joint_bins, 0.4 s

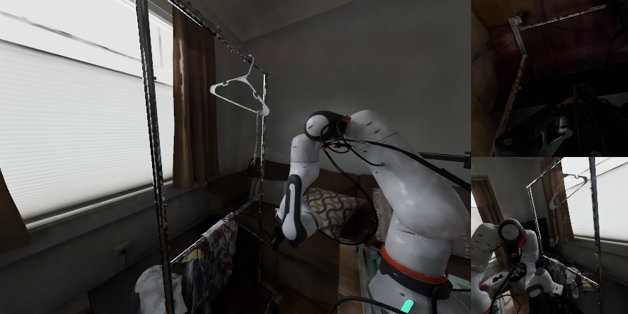R joints -14 38 5 -150 9 202 -7, 430 -88 214, 24 -6 -97, 21 98 -1, 6. Camera 193 594 831, 59 -79 -18, -80 -60 1

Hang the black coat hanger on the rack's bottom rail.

128 128 129 128 130 128 127 1
